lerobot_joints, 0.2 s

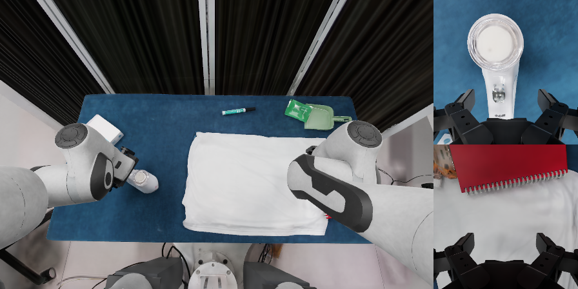R joints -2 -4 -5 -155 -1 151 40, 400 -300 114, 0 0 -100, -100 3 0, 85. L joints -2 1 13 -158 0 159 78, 384 324 78, 0 1 -100, -93 38 0, 85. Camera 186 -5 869, 38 1 -93, 5 -100 1
{"right_j1.pos": -1.7, "right_j2.pos": -4.2, "right_j3.pos": -5.1, "right_j4.pos": -155.5, "right_j5.pos": -1.1, "right_j6.pos": 151.2, "right_j7.pos": 40.3, "right_grip.pos": 99, "left_j1.pos": -1.6, "left_j2.pos": 0.9, "left_j3.pos": 12.5, "left_j4.pos": -158.3, "left_j5.pos": 0.4, "left_j6.pos": 159.3, "left_j7.pos": 77.7, "left_grip.pos": 100}

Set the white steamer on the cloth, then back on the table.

{"right_j1.pos": -1.7, "right_j2.pos": -4.2, "right_j3.pos": -5.1, "right_j4.pos": -155.5, "right_j5.pos": -1.1, "right_j6.pos": 151.2, "right_j7.pos": 40.3, "right_grip.pos": 100, "left_j1.pos": -0.9, "left_j2.pos": -6.5, "left_j3.pos": 12.5, "left_j4.pos": -158.2, "left_j5.pos": 3.5, "left_j6.pos": 151.7, "left_j7.pos": 74.8, "left_grip.pos": 100}
